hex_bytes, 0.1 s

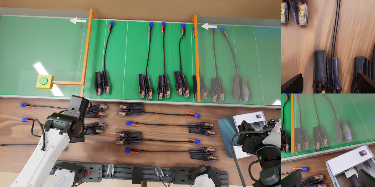R 374 577 39, 18 64 74, 97 0 -24, 67. L -254 772 44, -23 97 1, -8 -4 100, 63. Camera 858, 2 97 25, 100 -2 0

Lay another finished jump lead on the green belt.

8008008008008008004C07F87FE8308078027F5519
